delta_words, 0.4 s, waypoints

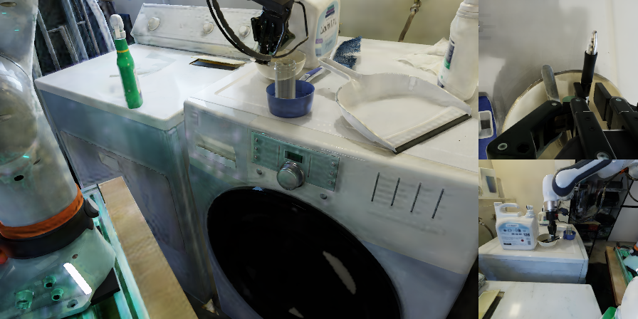R 46 286 872, -27 96 7, -67 -24 71, 18. Camera 349, -4 57 82, 100 8 0

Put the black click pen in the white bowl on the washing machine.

R right 1 up 13 near 1 tipaway 0 open 6
